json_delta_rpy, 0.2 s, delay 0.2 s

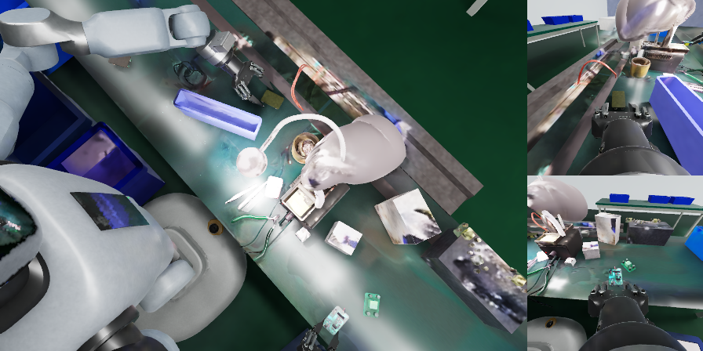R 225 -464 65, 71 6 -70, 9 -100 0, 43. L 546 125 18, 24 -70 -67, -94 -33 0, 60. Camera 247 -193 1010, 13 14 -98, 74 -68 0

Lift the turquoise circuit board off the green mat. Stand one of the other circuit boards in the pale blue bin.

{"right": {"grip": 0.14}, "left": {"position": {"x": 0.8, "y": -1.4, "z": 2.7}, "rotation": {"roll": -3.7, "pitch": -1.4, "yaw": -0.1}, "grip": 0.60}}
